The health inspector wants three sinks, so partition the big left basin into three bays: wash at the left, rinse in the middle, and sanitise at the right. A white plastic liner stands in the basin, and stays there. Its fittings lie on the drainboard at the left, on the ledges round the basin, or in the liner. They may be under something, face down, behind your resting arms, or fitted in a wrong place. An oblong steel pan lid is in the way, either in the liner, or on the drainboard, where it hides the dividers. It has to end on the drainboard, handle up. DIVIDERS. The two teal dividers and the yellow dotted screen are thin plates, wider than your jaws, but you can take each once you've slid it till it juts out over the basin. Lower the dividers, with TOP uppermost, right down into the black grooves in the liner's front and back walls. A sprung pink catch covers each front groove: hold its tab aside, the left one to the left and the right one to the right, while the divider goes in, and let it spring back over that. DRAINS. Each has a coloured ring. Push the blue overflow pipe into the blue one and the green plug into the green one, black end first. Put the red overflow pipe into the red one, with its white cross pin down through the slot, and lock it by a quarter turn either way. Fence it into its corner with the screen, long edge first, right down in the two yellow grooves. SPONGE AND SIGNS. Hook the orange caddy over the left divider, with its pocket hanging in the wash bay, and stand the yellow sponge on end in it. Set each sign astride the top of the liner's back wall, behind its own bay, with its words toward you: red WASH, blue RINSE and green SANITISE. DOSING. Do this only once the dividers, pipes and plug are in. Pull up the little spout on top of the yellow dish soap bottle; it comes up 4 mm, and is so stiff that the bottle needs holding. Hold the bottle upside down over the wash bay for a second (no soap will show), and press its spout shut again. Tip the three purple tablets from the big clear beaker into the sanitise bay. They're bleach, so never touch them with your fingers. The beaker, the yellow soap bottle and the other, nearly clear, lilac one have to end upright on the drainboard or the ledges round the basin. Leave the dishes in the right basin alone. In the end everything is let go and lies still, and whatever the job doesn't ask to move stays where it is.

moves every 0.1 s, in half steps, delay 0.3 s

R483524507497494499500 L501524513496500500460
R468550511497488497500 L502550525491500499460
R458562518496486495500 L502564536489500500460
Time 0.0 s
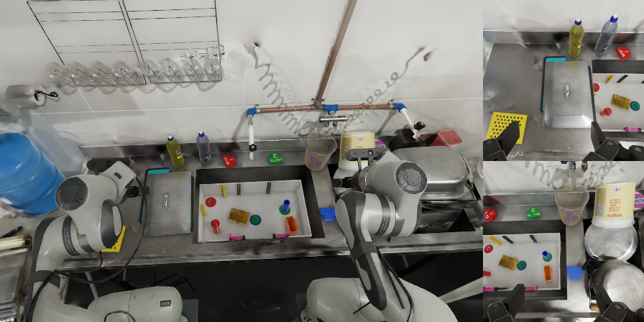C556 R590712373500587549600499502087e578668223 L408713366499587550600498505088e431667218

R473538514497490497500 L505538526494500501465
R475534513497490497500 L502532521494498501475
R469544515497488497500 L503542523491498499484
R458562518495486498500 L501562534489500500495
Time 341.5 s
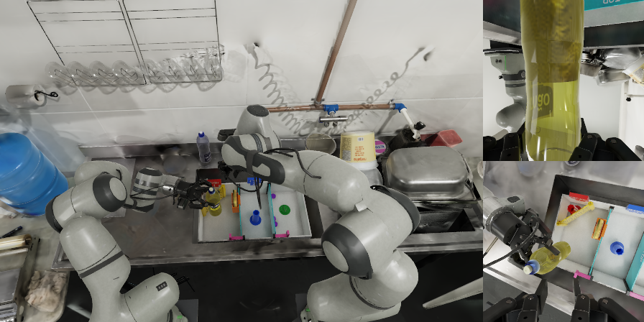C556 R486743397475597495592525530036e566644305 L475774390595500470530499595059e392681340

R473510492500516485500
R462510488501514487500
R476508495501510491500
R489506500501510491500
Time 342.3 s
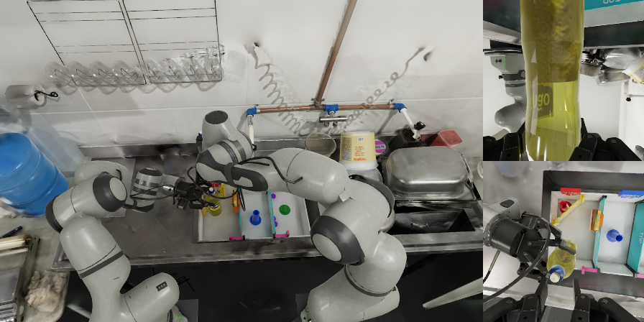C556 R472745393492600498599508513036e560648313 L475774390595500470530499595059e392680340

R488508498501508493500e481508506
R490506498500506496500e485504500
R496502500
hold
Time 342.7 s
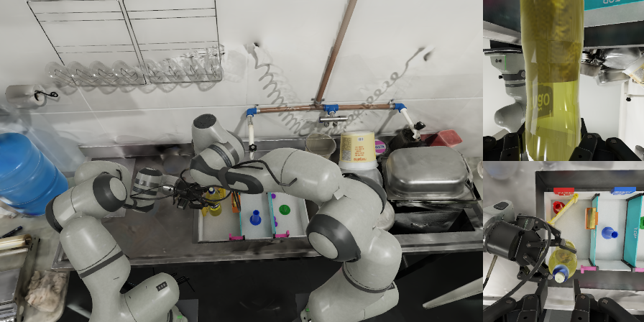C556 R469747392498600500600502506036e558649315 L475774390595500470530499595059e392680340

hold
hold
hold
hold
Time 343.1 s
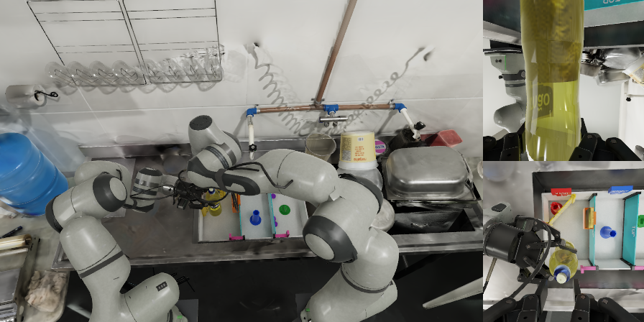C556 R469747392500600500600500504036e556650315 L475774390595500470530499595059e392680340

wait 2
R501512497
R503522497
R501528497
R502518499
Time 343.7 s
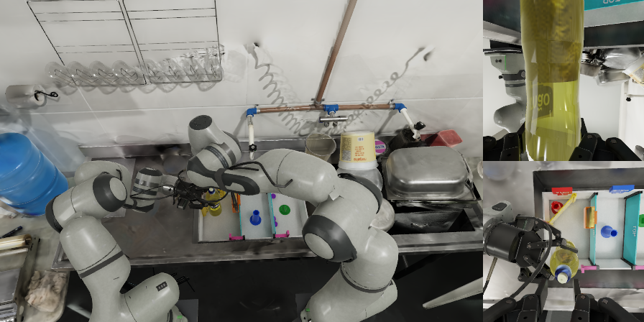C556 R468748392500600499600500504036e556650315 L475774390595500470530499595059e392680340

R500512500
R501512502
R501516502
R501518502
